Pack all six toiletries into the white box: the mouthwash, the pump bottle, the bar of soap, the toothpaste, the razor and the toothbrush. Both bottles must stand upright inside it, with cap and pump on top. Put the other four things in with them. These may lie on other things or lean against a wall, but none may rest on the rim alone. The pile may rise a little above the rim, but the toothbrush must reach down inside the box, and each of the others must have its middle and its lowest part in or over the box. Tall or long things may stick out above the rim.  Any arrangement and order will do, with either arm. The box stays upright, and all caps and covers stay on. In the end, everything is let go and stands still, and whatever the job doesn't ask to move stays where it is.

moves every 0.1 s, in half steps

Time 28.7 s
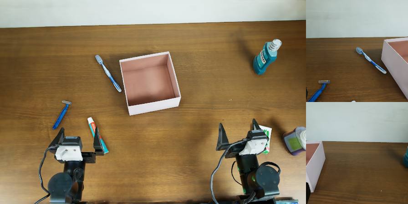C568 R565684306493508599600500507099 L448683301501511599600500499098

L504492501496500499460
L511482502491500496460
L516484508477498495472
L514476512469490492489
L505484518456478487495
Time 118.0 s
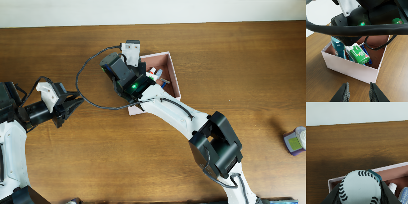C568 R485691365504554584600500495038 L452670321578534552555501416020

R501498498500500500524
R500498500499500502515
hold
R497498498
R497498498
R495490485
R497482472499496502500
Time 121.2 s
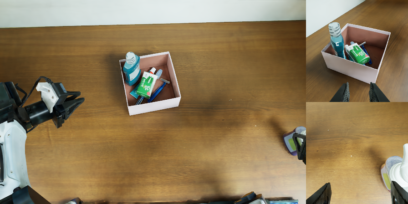C568 R609678292497573568600507497057 L452670321578534552555501416020

R621486465525452480500
R613490467525456476500
R599498467521460476500
R569500476518468481500
R550500485515476484500
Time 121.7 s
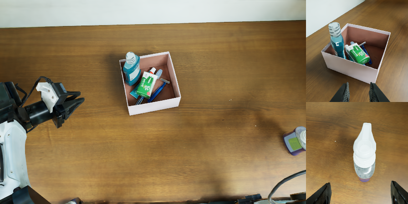C568 R629680281484570569598502521057 L452670321578534552555501416020

R531496497514484490500
R523496501511492495500
R518496505510496499500
R518496505509500501500
R517498507509502504500
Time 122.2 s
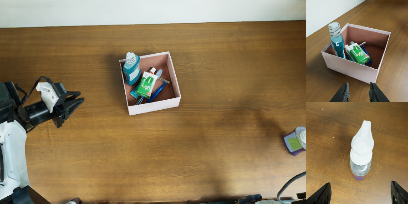C568 R630680281483570570596497527057 L452670321578534552555501416020

R516496505509502504500
R513496506509502504500
R508494506506502502500
R504494505
hold
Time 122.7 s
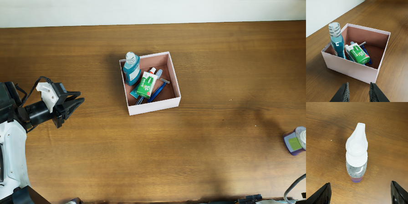C568 R632679281483567572596497526057 L452670321578534552555501416020

hold
hold
hold
R482518505499498504523
R466536511499498509523
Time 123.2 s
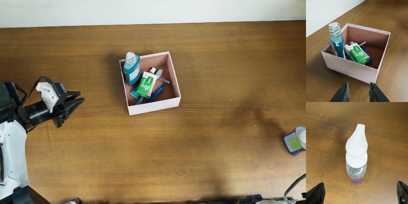C568 R632680282482566573597497526074 L452670321578534552555501416020

R452562526498496511510
R444576537497496512500
R446574553496496509500
R450572561496498509500
R469554558498504506500
